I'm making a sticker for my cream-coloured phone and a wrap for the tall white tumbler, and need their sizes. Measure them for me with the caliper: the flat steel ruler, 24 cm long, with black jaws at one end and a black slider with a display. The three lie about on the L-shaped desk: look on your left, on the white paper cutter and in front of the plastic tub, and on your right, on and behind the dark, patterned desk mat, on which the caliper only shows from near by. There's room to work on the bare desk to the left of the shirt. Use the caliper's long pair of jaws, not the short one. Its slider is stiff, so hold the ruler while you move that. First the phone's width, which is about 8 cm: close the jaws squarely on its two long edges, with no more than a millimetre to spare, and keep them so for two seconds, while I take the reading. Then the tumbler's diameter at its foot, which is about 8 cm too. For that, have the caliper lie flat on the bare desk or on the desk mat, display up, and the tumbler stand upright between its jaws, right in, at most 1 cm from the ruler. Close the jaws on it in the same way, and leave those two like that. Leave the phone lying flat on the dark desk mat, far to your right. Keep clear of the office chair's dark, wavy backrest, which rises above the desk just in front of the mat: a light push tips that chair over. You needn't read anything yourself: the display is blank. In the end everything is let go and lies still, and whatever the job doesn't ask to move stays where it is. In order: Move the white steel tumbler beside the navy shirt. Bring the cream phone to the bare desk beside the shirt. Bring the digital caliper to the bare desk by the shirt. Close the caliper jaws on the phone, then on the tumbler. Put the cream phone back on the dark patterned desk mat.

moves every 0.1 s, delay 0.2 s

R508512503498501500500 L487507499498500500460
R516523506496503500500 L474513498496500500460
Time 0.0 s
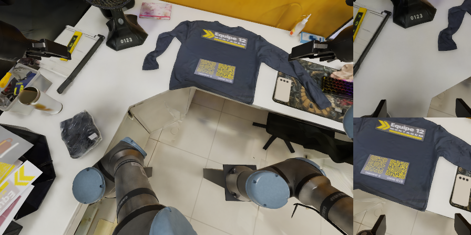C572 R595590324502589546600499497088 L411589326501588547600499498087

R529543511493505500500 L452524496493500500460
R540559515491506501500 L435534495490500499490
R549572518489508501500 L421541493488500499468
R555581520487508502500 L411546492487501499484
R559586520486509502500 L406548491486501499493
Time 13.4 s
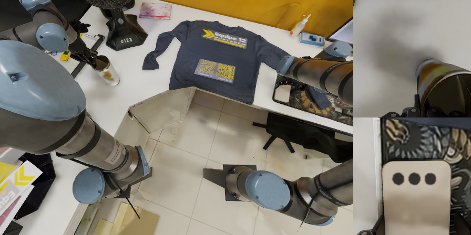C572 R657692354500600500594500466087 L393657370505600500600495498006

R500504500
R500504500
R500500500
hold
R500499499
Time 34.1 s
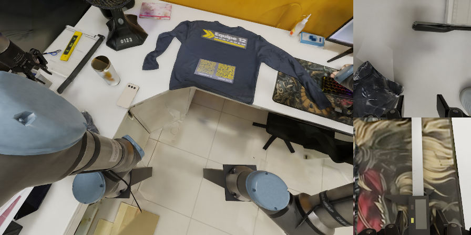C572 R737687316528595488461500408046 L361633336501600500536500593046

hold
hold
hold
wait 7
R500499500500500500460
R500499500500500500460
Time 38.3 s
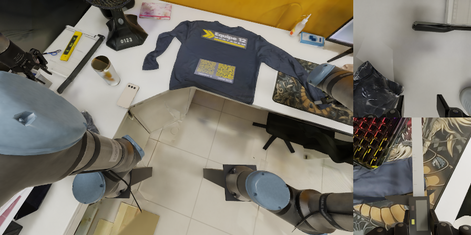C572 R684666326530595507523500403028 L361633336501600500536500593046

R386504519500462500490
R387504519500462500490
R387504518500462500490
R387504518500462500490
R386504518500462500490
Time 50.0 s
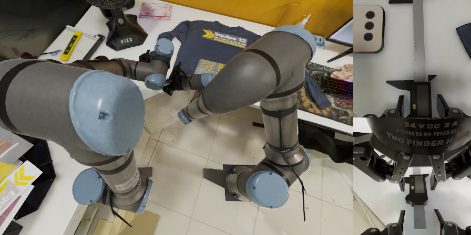C572 R478688361425559529536501593040 L466688366471595511536501593046

R500503500
R500503500
R500503500
R500504500
R500500500
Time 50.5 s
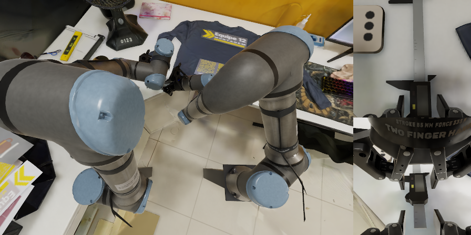C572 R478689361425559529536500593040 L466688366471595511536500593046

hold
R500499500
R501498499
R501497499
R501496499
R501496499
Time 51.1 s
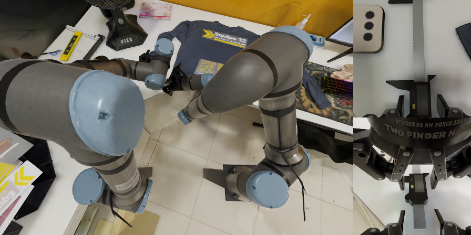C572 R478689361425559529536500593040 L466688366471595511536500593046

R500497500
R500497500
hold
hold
hold
hold
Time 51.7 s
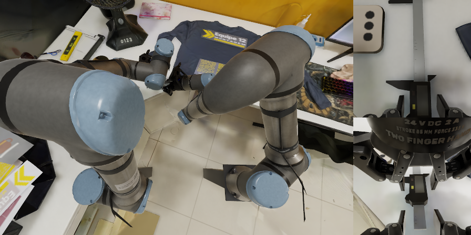C572 R478688361425559529536500593040 L466688366471595511536500593046

hold
hold
hold
R500503500500500500460 L500500500500500500460
R500506500500500500460 L500500500500500500460
R500506500500500500460 L500500500500500500460
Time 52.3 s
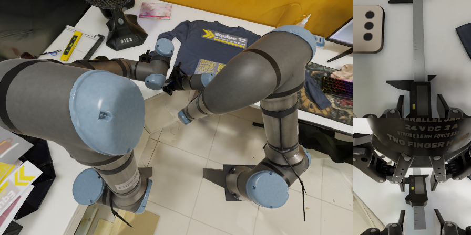C572 R478687361425559529536500593040 L466688366471595511536500593046

R500506500
R500504500500500500470 L500500500500500500470
R500503501500500500483 L500500500500500500472
R500503500500500500484 L500500500500500500472
R500503500500500500484 L500500500500500500472
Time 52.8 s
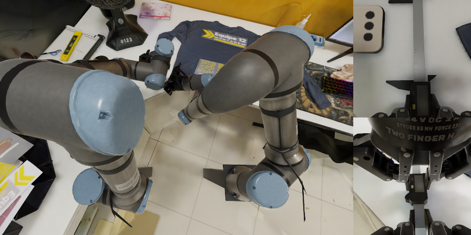C572 R478688361425559529536500593016 L466688366471595511536500593028

R500503500
R500503500
R501503500
R501503500
R501503500
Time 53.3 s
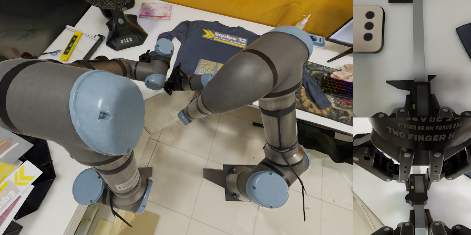C572 R478688361424558529536500593016 L466688366471595511536500593028

R501503500
R499502494 L495499496
R498501488 L490498491
R495501481 L482498486
R493500476 L476498483
R492500474 L471499482
R491501473 L469499482
R493501478 L471499487
R495501484 L474500492
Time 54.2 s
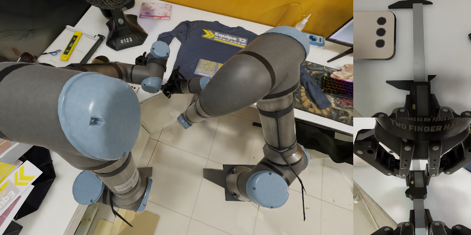C572 R476688355424558529536500593016 L460688361471595510536501593028

R497502490 L478500497
R500500500 L500500500
R500500500 L500500500
R501499502 L504499499
R501498502 L504499499
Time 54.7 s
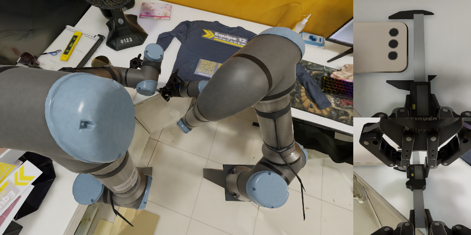C572 R475688352424558530536500593016 L456688359471595510536501593028

R501498502 L503499500
R501498502 L502499500
R501498502
R500498502
R500498502
